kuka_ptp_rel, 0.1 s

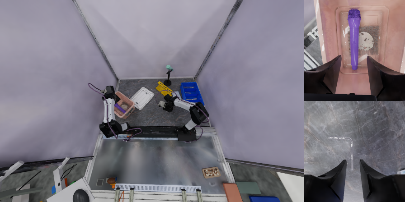R joints 35 92 54 -43 -7 -40, 220 -146 42, 5 20 -98, 97 -24 0, 27. L joints 17 70 67 -57 -19 -28, 247 423 199, 35 45 -82, 78 -63 -1, 50. Camera -164 12 955, 49 4 -87, 1 -100 -4

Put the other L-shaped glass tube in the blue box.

R: PTP_REL {A1 -0.01, A2 0.68, A3 -1.12, A4 1.62, A5 -0.07, A6 -0.21}
R: GRIP(28.1)
L: GRIP(49.8)
